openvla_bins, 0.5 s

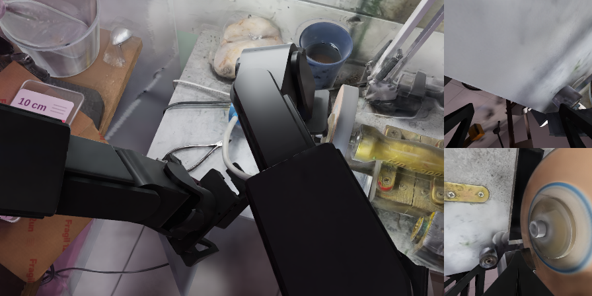R 114 2 725, 34 54 77, 92 -3 -38, 0. L 19 110 756, 56 32 76, 67 -72 -20, 99. Camera 723, 0 -45 -89

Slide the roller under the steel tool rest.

127 128 128 128 128 128 0 137 123 131 128 128 128 253
